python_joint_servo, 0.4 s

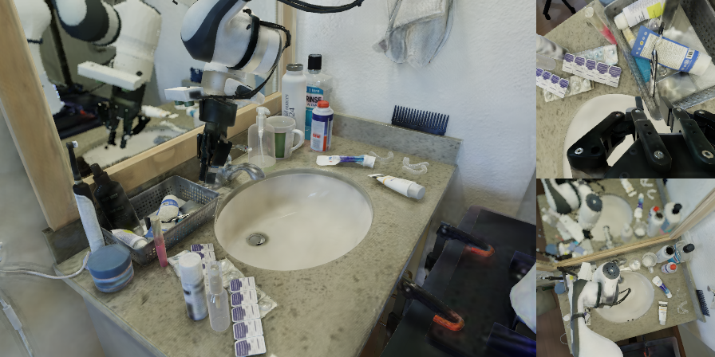R joints 13 35 -9 -99 37 124 92, 638 143 113, -9 42 -90, 92 -32 -24, 28. Camera 112 573 503, 55 -66 -51, -77 -64 -1
arm.servo_j([0.219, 0.617, -0.154, -1.726, 0.646, 2.165, 1.607])
arm.gripper.move(0.028)

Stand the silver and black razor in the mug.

arm.servo_j([0.234, 0.680, -0.143, -1.664, 0.686, 2.209, 1.687])
